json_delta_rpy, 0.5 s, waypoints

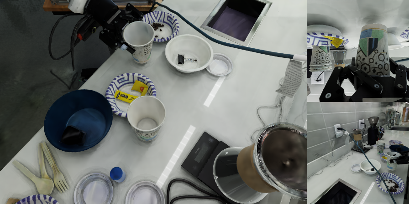R 534 208 99, 47 78 -42, -84 54 5, 79. Camera 959 240 540, -46 1 -89, 1 100 0

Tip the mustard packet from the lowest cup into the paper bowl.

{"arm": {"position": {"x": 0.0, "y": -2.0, "z": -20.0}, "rotation": {"roll": -1.8, "pitch": -1.7, "yaw": -0.6}, "grip": 0.91}}
